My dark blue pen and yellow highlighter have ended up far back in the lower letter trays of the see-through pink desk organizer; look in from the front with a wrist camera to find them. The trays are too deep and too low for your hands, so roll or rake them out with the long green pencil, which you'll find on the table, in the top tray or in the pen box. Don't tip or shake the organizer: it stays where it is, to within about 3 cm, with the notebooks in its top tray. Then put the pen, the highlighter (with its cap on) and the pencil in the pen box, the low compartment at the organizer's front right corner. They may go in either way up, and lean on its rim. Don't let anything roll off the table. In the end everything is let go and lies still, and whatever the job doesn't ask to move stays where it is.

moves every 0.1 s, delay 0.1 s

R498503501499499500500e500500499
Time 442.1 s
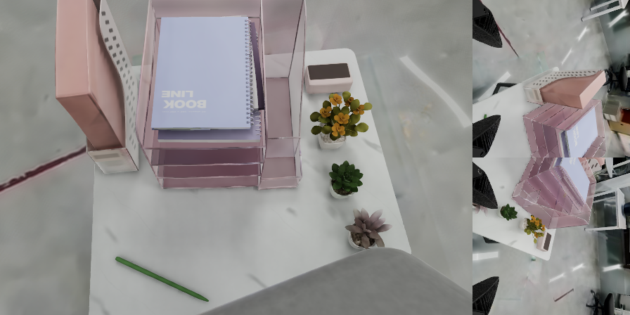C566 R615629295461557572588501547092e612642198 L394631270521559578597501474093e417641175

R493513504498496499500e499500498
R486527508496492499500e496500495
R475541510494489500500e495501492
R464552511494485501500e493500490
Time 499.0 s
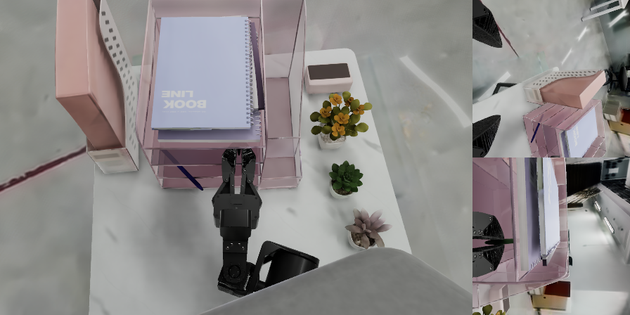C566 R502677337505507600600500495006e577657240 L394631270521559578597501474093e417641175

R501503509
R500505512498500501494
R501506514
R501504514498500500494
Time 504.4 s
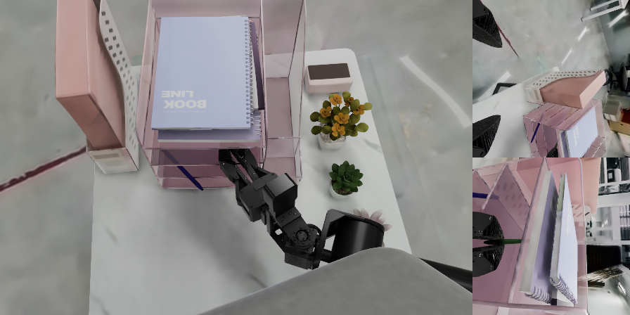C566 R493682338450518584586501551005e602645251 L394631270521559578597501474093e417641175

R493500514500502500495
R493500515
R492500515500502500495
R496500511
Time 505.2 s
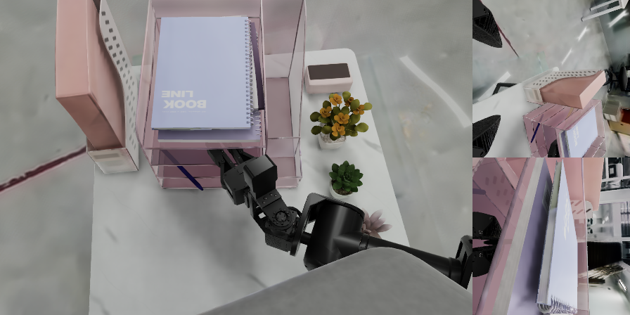C566 R487683348452519586587501549005e593646255 L394631270521559578597501474093e417641175

R495500514
R495500510500499499495
R495500506500498499495
R495500502500497500495
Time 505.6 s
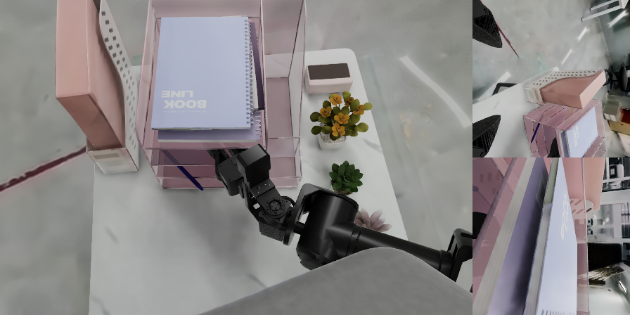C566 R484683351451519585586500550005e590646257 L394631270521559578597501474093e417641175

R496500499500497500495
R501500494499497499495
R503500489499496499495
R504499486499496499495
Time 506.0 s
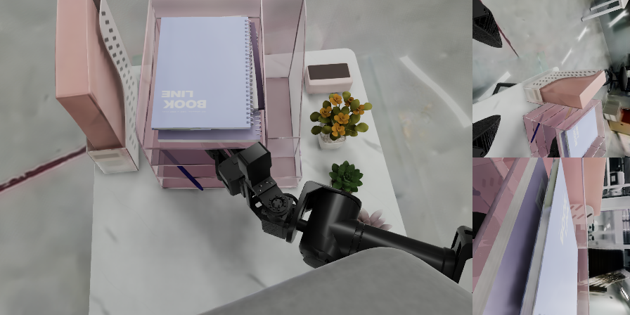C566 R484683350447520582584500554005e592645258 L394631270521559578597501474093e417641175

R503500485498497499495
R503501485498496499495
R502501490
R503502490499497499495
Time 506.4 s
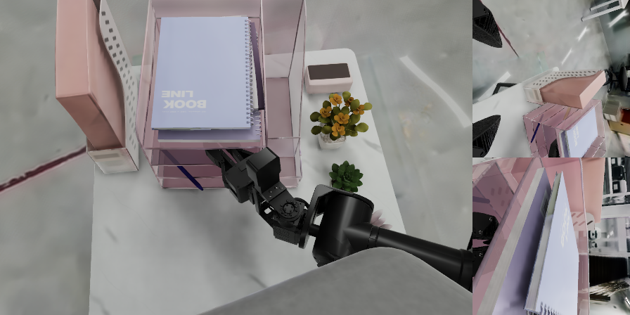C566 R485682345443522579581500558005e598644257 L394631270521559578597501474093e417641175

R504501487499496499495
R506501486499495499495
R506501485498495499495
R505501487498495499496
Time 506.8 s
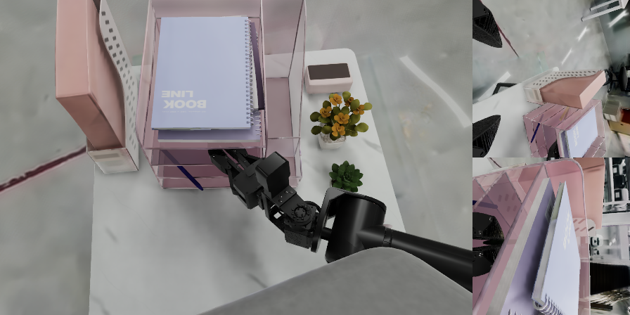C566 R488682340439523576578500563005e602642256 L394631270521559578597501474093e417641175

R503501487499496499496
R502501486499498499496
R501501484498498499496
R501500484498498498496
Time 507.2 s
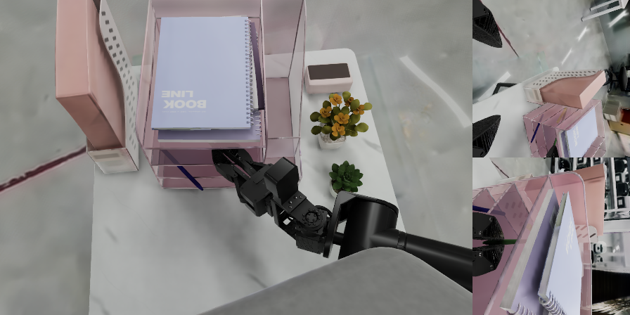C566 R489682335436525572575500566004e607639255 L394631270521559578597501474093e417641175

R502500484498498498496
R501501489
R500501490
R500502487
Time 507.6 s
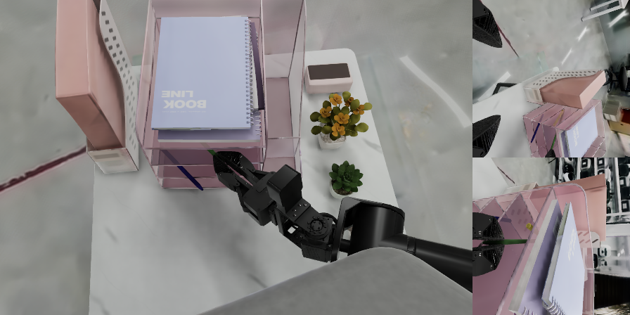C566 R490681330435528571574500568004e610638254 L394631270521559578597501474093e417641175

R499502485499499499496
R499502486
R499501488
R499502488499500499496
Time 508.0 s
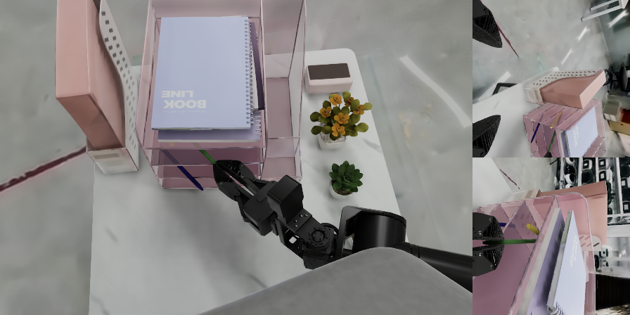C566 R490681325435529570573500568004e611638252 L394631270521559578597501474093e417641175

R499501489
R499501491
R500502492
R500502492
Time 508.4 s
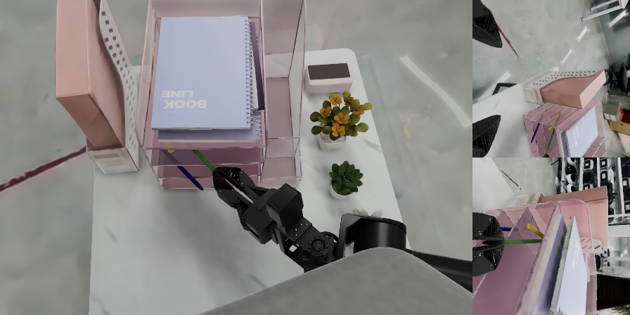C566 R490681322435529570573500568004e612638251 L394631270521559578597501474093e417641175

R499501492499500499496
R499501493
R500501494
R500502495
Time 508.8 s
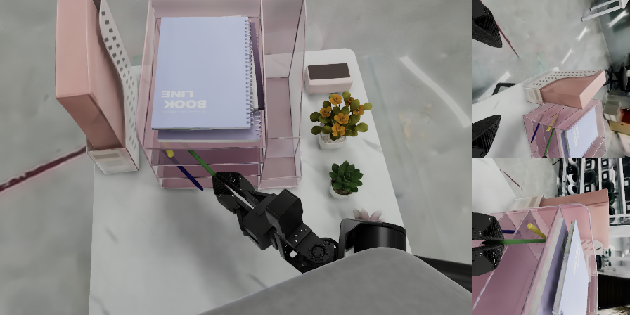C566 R490681319435530570573500568004e612638251 L394631270521559578597501474093e417641175

R500502495
R500501495
R500501495
R500501496
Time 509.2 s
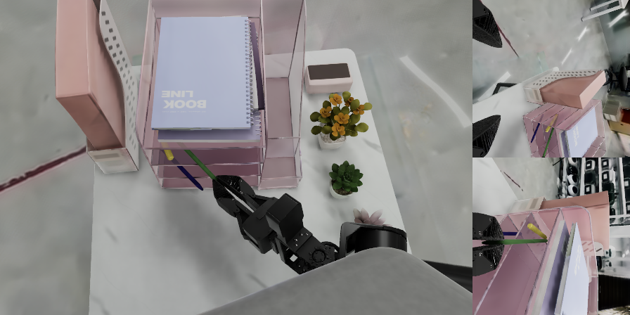C566 R490681318435530570573500568004e613638250 L394631270521559578597501474093e417641175

R500501497499500499496
R500501497
R500501497
R500501497
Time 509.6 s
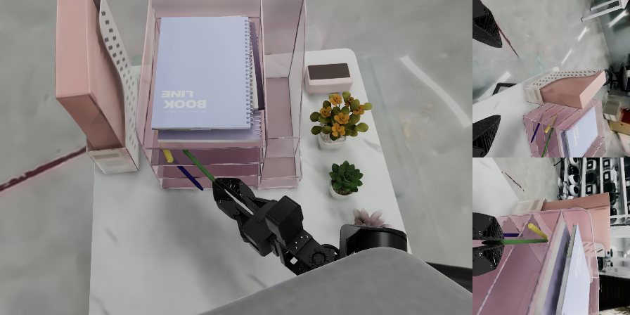C566 R490681316435531570573500568004e613638250 L394631270521559578597501474093e417641175

R500501497
R500501497
R500501497
R500501497
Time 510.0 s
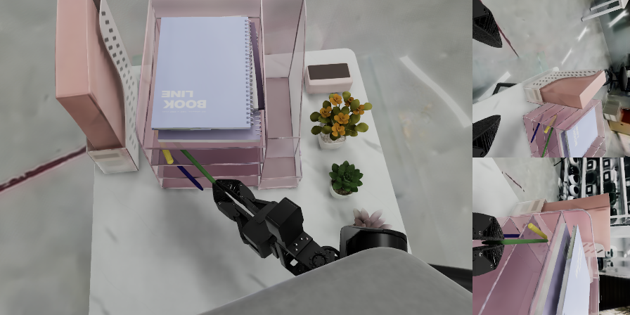C566 R490681316435531570573500568004e613638250 L394631270521559578597501474093e417641175

R500501496
R500501497
R500501498
hold
